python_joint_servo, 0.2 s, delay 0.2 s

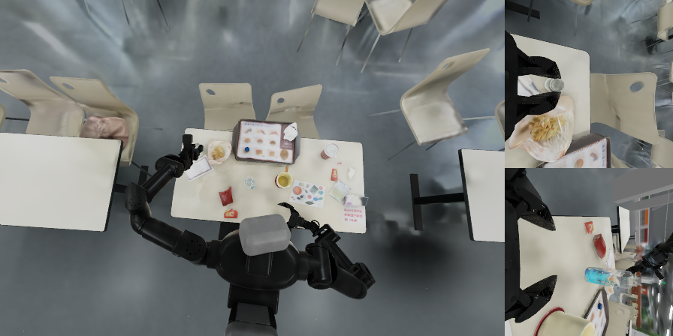R joints 30 -52 25 -107 -10 -18 30, 188 -89 51, 25 87 -43, 96 -28 1, 92. L joints -75 73 -102 -93 102 20 22, 528 423 101, 59 0 -80, 0 -100 0, 25. Camera 177 41 1452, 18 2 -98, 12 -99 0
right.servo_j([0.526, -0.910, 0.440, -1.861, -0.183, -0.317, 0.527])
right.gripper.move(0.092)
left.servo_j([-1.313, 1.280, -1.776, -1.621, 1.785, 0.351, 0.378])
left.gripper.move(0.025)

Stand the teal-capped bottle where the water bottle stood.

left.servo_j([-1.320, 1.283, -1.772, -1.623, 1.787, 0.352, 0.380])
left.gripper.move(0.000)
